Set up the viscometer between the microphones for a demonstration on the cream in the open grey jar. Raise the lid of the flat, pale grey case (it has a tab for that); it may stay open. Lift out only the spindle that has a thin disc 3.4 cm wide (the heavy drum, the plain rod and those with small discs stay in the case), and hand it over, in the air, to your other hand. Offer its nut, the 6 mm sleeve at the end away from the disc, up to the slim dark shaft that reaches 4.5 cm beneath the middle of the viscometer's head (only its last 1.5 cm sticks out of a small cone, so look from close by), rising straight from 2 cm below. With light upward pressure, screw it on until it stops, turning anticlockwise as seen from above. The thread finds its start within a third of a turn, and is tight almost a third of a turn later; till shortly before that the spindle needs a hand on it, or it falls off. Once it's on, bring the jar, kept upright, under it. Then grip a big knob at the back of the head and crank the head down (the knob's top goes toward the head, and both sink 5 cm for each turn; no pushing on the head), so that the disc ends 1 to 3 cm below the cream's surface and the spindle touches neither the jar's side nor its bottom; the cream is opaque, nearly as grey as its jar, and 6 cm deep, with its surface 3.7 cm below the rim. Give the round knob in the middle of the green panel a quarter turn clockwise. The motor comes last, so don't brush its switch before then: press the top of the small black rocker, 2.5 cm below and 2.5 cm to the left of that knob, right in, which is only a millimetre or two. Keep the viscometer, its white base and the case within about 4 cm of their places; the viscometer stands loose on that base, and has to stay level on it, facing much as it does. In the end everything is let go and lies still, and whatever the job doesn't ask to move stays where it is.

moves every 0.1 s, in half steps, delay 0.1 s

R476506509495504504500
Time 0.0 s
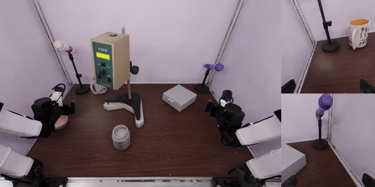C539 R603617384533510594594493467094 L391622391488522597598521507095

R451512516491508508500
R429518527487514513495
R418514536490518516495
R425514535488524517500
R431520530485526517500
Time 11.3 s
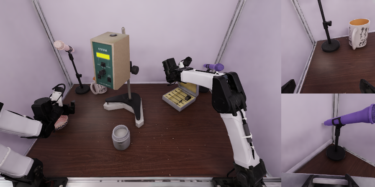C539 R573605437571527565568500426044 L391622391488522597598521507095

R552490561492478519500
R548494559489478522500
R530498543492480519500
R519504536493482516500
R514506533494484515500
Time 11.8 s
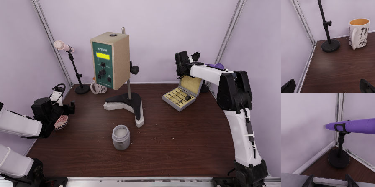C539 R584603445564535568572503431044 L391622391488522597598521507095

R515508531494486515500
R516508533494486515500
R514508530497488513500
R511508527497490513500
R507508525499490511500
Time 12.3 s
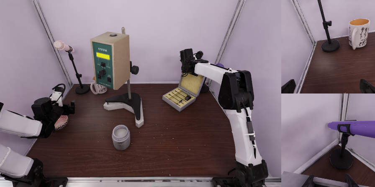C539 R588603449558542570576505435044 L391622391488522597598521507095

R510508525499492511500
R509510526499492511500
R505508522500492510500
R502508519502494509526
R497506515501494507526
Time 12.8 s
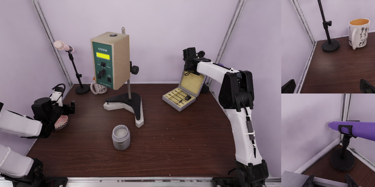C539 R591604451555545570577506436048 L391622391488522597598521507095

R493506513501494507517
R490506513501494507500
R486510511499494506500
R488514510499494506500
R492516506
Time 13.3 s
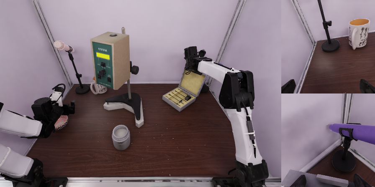C539 R591603452553545572577509437069 L391622391488522597598521507095

R495512504
R498506501
hold
hold
hold
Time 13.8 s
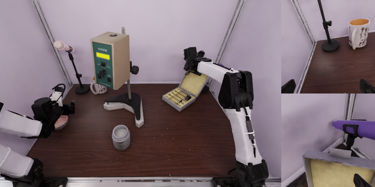C539 R590605453551547572578509439069 L391622391488522597598521507095

hold
R488486479
R474472459
R458474442493490498500
R446466428489478496500
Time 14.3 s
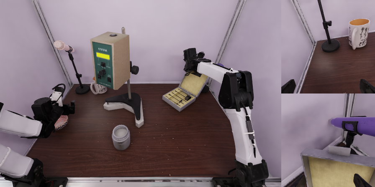C539 R590607451551548571578508438069 L391622391488522597598521507095

R441462434486464496493
R446470449483454495493
R453490464481450495491
R453514471477446493495
R453522474475444495493
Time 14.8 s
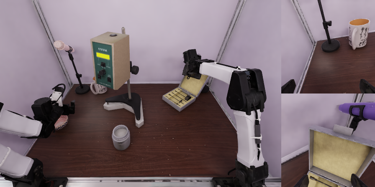C539 R582609442538557573588500453060 L391622391488522597598521507095

R455518472476444496495
R455508472479442496493
R456504468479442496495
R461506467478442495493
R461510465475442495495
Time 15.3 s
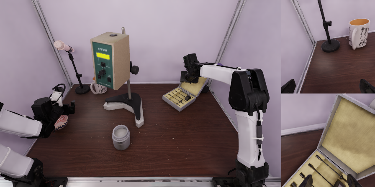C539 R574619438516570570598494483050 L391622391488522597598521507095

R460516460474442493493
R459522459472442494495
R459524462472442494493
R458526464472442494495
R458530470472442494493
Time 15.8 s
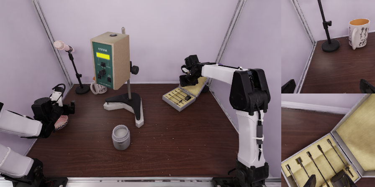C539 R568625433499581559599492514040 L391622391488522597598521507095

R458540470471442496500
R467534472476456496500
R470530470477458498495
R475522472480460498500
R473516476482460499500
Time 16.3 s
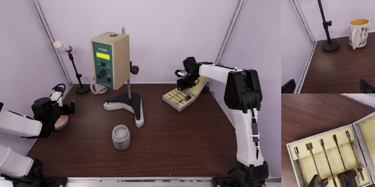C539 R563632429487589545592494539031 L391622391488522597598521507095

R479510481486470499500
R482512478486472499500
R484510477487476500500
R482508481487474500500
R482510481487476500500
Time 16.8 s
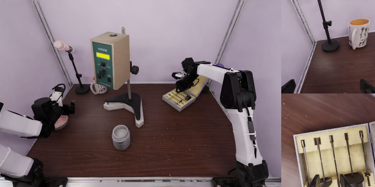C539 R560635427482592536586496552030 L391622391488522597598521507095

R482512481487476500500
R482512478487476500500
R484506480490480500500
R486500483494484502500
R489494486495488504500
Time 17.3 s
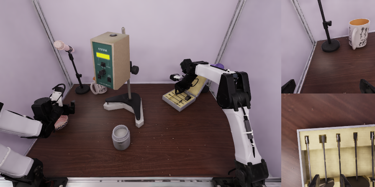C539 R559637426481594529581498559030 L391622391488522597598521507095

R490492488497490503500
R491492489497492503500
R490492490497492503500
R492492493498494504500
R493494495
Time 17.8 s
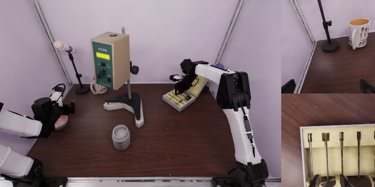C539 R558637425479594527579500561030 L391622391488522597598521507095

R497500497
hold
hold
hold
hold
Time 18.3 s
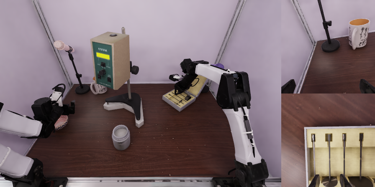C539 R558637424477594526578501563030 L391622391488522597598521507095

R498508501
R497518505
R493532511
R490546516
R489556522
R489558522
R489540519
R487530519
R487524519
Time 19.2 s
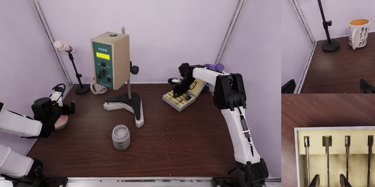C539 R557645426478594524578502563030 L391622391488522597598521507095

R485528517
R487526513
R486524511
R484522513
R483522514
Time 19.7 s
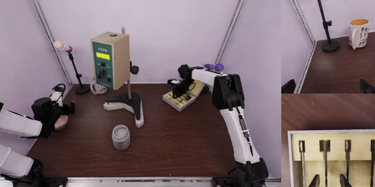C539 R557648428478594525578502563030 L391622391488522597598521507095

R483526514
R483522511
R483512511
R484504513506502501500
R485502510
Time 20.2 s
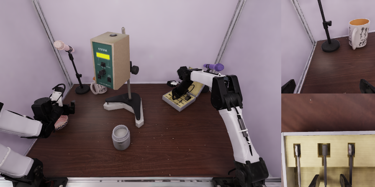C539 R557651428478594524578502563030 L391622391488522597598521507095

R486502509
R488504507
R494504505
R501506504
R505504503
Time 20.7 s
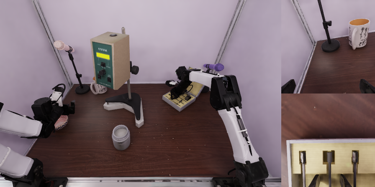C539 R554651429477594526578502563030 L391622391488522597598521507095

R506502501
R506500501
R506502501500500497470
R506500501500500497470
R503500500499500498485
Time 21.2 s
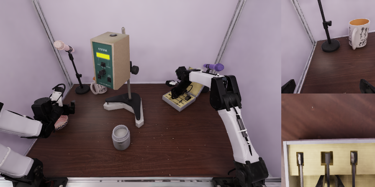C539 R554652429477594527578501562009 L391622391488522597598521507095

R506500501
R506500501
R506502501
R506500501
R506500501
R506500501
R504500499
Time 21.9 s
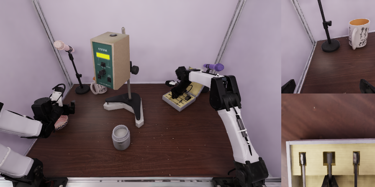C539 R554651429477594526578502562003 L391622391488522597598521507095

R503500500
R503502500
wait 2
R503486500
R502472499
R504444492
R502418483
R500418484
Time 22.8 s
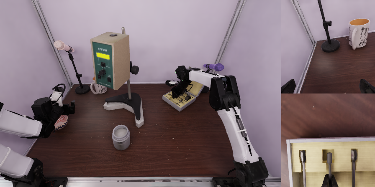C539 R555650429480595525579500562003 L391622391488522597598521507095

R477412465510490515498
R457404450517482525498
R453408448519482526498
R428398458531476534498 L513500500500508497500
R405402469540472543498 L526498497500518497500
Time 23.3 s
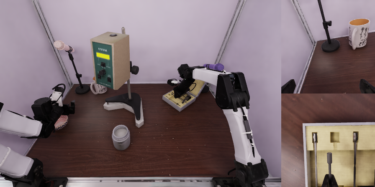C539 R555643423478594527577500564003 L391622391488522597598521507095

R415428468530474537498 L524498498500518497500
R405426469531470542498 L540498496501528494493
R399416474535470546498 L552496491501538492493
R415424471531472542498 L545496492499534493495
R403416466531470544498 L550496488501538492495
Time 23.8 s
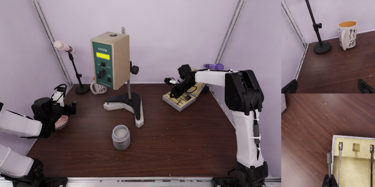C539 R545638417461585535570502571003 L396622391502522598598518494088

R394406470532470549498 L554498487501540492495
R405416469528472544498 L547500488499536493500
R397414465525470547498 L550500488499538493500
R392412462525470550498 L552500488499540493500
R403416463522474546498 L548500489499536493500
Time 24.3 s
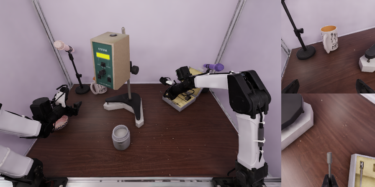C539 R533633413444573539561504579003 L405621390523520595596513474083

R396414458520472550498 L549500491498540491491
R392408459520470553498 L552498494500540490491
R403408463520472550498 L546494496501538492495
R398410459519470552498 L550488498504540492500
R394418455517468550498 L553480498505542491500
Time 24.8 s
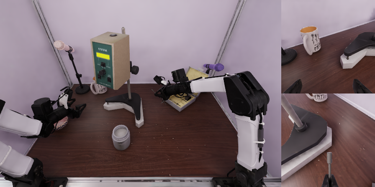C539 R518627410427557539551507585003 L413623387544521587589507454075

R404428454515470547498 L548480499507538492500
R402440448513468548498 L552480497508540491491
R401454444511466548498 L556480496508544491491
R414466448507470541498 L553482496507540492495
R412464442510468544498 L556478493507542489496
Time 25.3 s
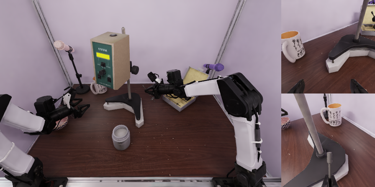C539 R502619407413535535540509591003 L421623387562518577578503437067

R408454438512466547498 L561478489507546489500
R422454442511470542498 L556482490505542491500
R419456435512468544498 L559484491504544489495
R417448433515468547498 L564482487504548489495
R435442442516472541498 L552486488505540491500
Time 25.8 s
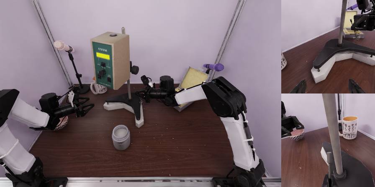C539 R488619402405516526528513595003 L430621386578514561562500422060

R431440437517472543498 L556486486504544489495
R431430435519472546498 L559486483504546489495
R445436444519476539498 L547488488502538490500
R445446439517474537498 L548488487502540490495
R452448441516476536498 L544488485501538492495
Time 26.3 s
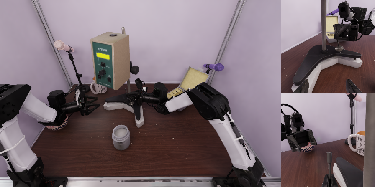C539 R476617396402496518517512598003 L440620385590508542542499409053

R454442447517478537498 L546490486501538492500
R467450450514480530498 L536492487501530494500
R473456450512482524498 L528494487501526494500
R478456454510484522498 L522496490499522496500
R477454459513484523498 L525496493499522496500
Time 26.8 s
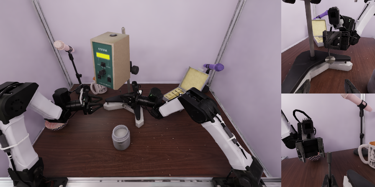C539 R469615392402482511509509599003 L446619384596504527527498404050

R477462459511484520498 L522498492499520496500
R479468461509486518498 L519498492499520496500
R481472461508486517498 L518500493499518496500
R481470461508488517498 L518498493497518497500
R483470463507488515498 L516498495499516498500
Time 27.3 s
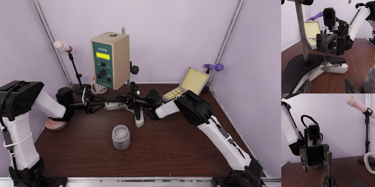C539 R465613389404473506505506600003 L449619384598502518518498402050

R488472466507490512498 L512498496499512498500
R492472471506490511498 L507502497499508498500
R497474474505492509498 L504504499497506500500
R497476477503492507498 L504504499497506500500
R497478477505492506498 L504504499497506500500
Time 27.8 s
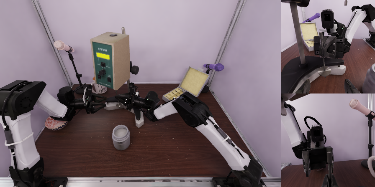C539 R463612388405470505503505600003 L450618383599501514514499401050

R497478477505492506498 L504504499496504501500
R498480478504492505498 L502506499
R498484481503494503498
R499490486
R499492493
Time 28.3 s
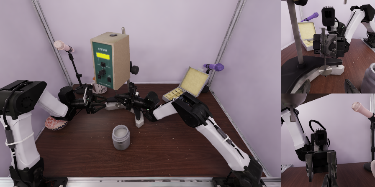C539 R463611386405468502501504600003 L451619383599501512512497401050

R500494497
R503494500
R501494502
R501494502 L500496500
R501494502 L500496500
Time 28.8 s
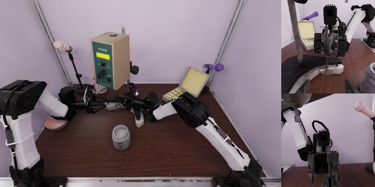C539 R463610385405468501500504600003 L451619383599501512512496401050

R501494502 L501496502
R501494502 L500496500
R501496502 L500496500
R501496502 L500496500
R501496502 L500496500
R501496502 L500496500
R501496502 L500496500
R501496502 L500496500
L500496500
L500496500
hold
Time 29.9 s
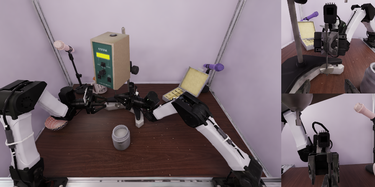C539 R463609385406467501500503600003 L451619383599501512512496401050

R501506502
R501506502
R501504502
hold
hold
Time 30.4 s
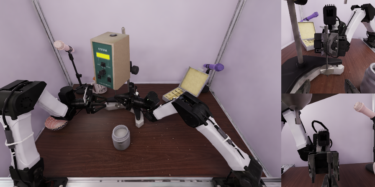C539 R463610385405468501500504600003 L451619383599501512512497401050

hold
L511504501500500497500
L521506504
L538512508499500496495
L547524513495500497495
L535526518492498496500
L532524518492496496494
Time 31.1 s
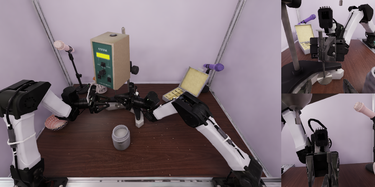C539 R463610385405468501500504600003 L457618382600499509509500400045

L529520517493494498494
L531518519495494497500
L524520517494494499500
L521522516494496499490
L517520517493494501490
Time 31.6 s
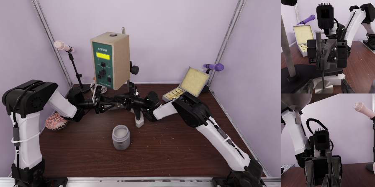C539 R463610385405468501500504600003 L462618383600498509509500400038

L518520516493496501494
L520524515490496500500
L520526515490496500500
L520528515490496500500
L514528514488496502500
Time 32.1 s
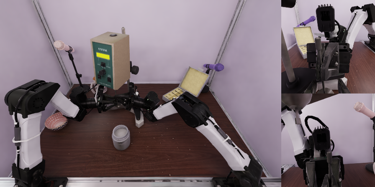C539 R463610385405468501500504600003 L466618384599497510510501400030

L507526512491496502500
L503524513491496502500
L502524512491496502500
L502524512491496502500
L502524512490498503500
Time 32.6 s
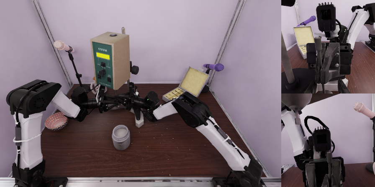C539 R463610385405468501500504600003 L467618384599497510510501401030

L502524509491498502500
L502520506491498502500
L501512502
hold
hold
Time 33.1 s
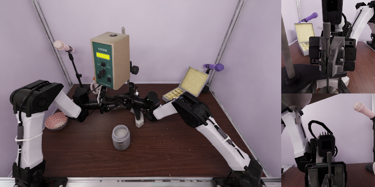C539 R463610385405468501500504600003 L467621385599499512512497401030

hold
L499498498500502500470
L499498498500502500470
L499498498500502500486
hold
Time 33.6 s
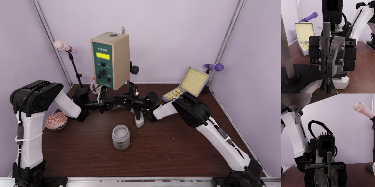C539 R463610385405468501500504600003 L467621385599499512512496401003

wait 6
R500500500500500500528
R500500500500500500528
R500500500500500500522
hold
hold
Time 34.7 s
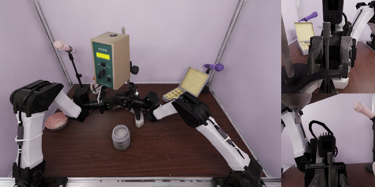C539 R463610385405468501500504600029 L467621385599499512512495401003

hold
R526504500501502492509
R550506501501506482509
R560504472501512482512
R556488452503516487507
R544486436504518492500
R524492424503520497500 L503498495503506500498
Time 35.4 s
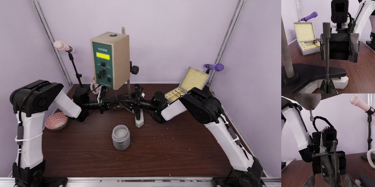C539 R473611380403478508506508599044 L467621385599499511511496401003

R508498411503520500500 L507498489504512499498
R501498406503522503500 L509500485504516499498
R499494432504518505500 L507504487503514500498
R504486445504526502500 L509510480501520502498
R508484460506530498500 L511514476500526503498
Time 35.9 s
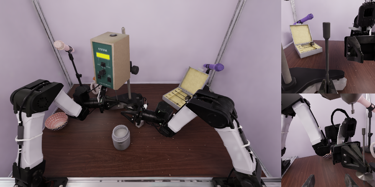C539 R475613363403482517516510598044 L468620384600498505505499400003

R512488457503530495500 L514516473501528504498
R504488461505526493500 L513518474498528504498
R503500475501528486500 L511514473498526504498
R504516486498530478500 L510510477497524505498
R505522491497528474500 L508508478495522504498
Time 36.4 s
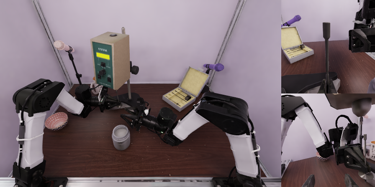C539 R477608355407483532531508595044 L470618381599498490490503401003

R504520492497524477500 L508508481495518504498
R502526493497524474500 L506502485495512504498
R502530490497524471500 L502500490494506502498
R503534487495524468500 L502494493494504502498
R503530487496520473500 L502488496
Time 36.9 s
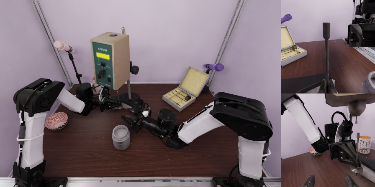C539 R479607353411493545545505589044 L471618379598500481481502402003

R502530493498514478500 L502488496
R500534497499508483500 L500488497
R497536500499504486500 L500490497
R496530495498502488500 L500490497
R494524492500500490500 L500490497
